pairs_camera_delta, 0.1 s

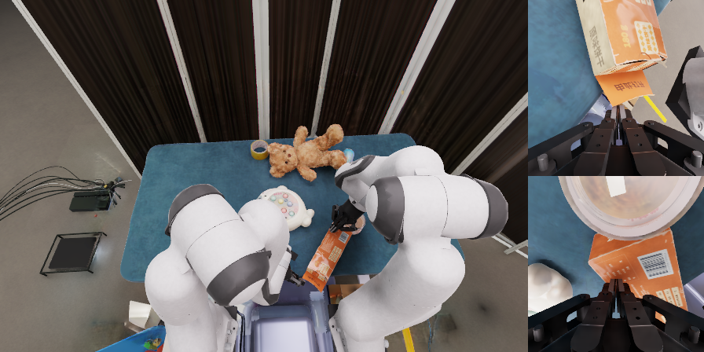R 279 208 1097, -44 70 56, 49 71 -50, 3. L 136 393 1029, 65 54 53, 53 18 -83, 1. Camera 1102, -3 -56 -83

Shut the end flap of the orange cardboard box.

R: position x=+0 y=+0 z=+0 rotation rx=+0.0 ry=+0.1 rz=-0.1 | L: position x=+0 y=-4 z=-5 rotation rx=-0.2 ry=+0.0 rz=+0.1 grip=-1
